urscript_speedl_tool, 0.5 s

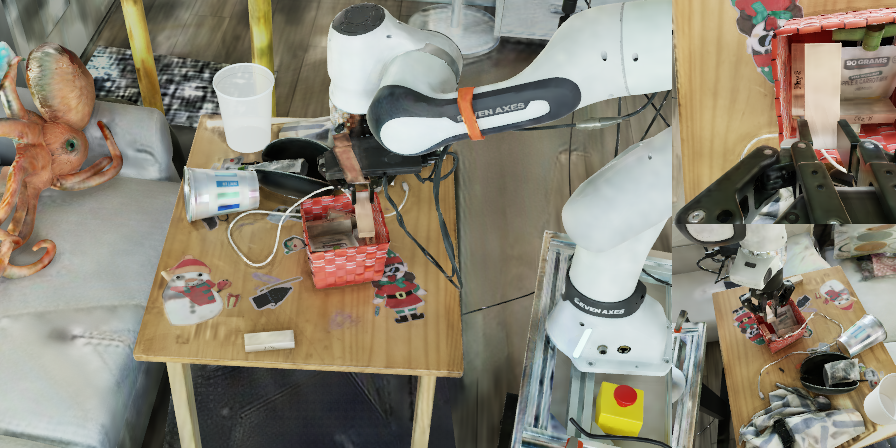R 43 932 1018, 3 99 10, -100 4 -9, 24. Camera 1066, 0 70 72, 100 0 0

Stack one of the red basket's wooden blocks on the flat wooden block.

speedl(in_tool([0.105, 0.137, -0.006, 0.11, 0.03, -1.17]), a=5)
rq_move(255)
